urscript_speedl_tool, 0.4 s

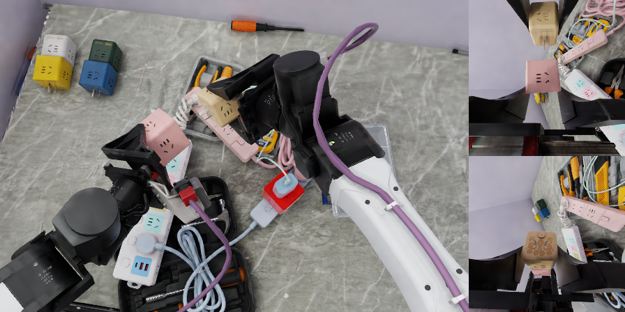R -19 558 277, -52 58 63, 35 81 -47, 58. L -137 558 197, 42 31 85, 33 82 -46, 61. Camera 787, 0 95 30, 100 0 0

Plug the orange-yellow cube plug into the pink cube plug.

speedl(in_tool([-0.028, -0.007, 0.010, 0.05, -0.06, -0.05]), a=5) # right
rq_move(128) # right
speedl(in_tool([0.000, 0.000, 0.000, 0.00, 0.00, 0.00]), a=5) # left
rq_move(127) # left
